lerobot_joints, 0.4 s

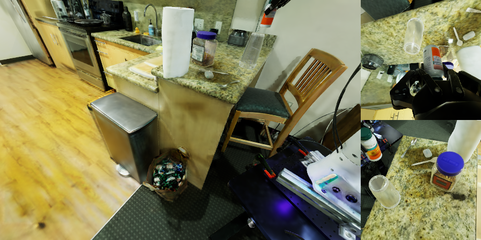R joints -43 -13 22 -118 34 134 -55, 605 -145 292, 60 14 -78, -26 96 -3, 51. Camera 33 632 319, 66 -38 -65, -46 -89 6
{"j1.pos": -43.0, "j2.pos": -13.2, "j3.pos": 22.0, "j4.pos": -118.3, "j5.pos": 34.5, "j6.pos": 134.0, "j7.pos": -54.8, "grip.pos": 58}

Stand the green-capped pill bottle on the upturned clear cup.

{"j1.pos": -44.0, "j2.pos": 1.7, "j3.pos": 21.7, "j4.pos": -103.7, "j5.pos": 30.8, "j6.pos": 133.2, "j7.pos": -54.5, "grip.pos": 11}
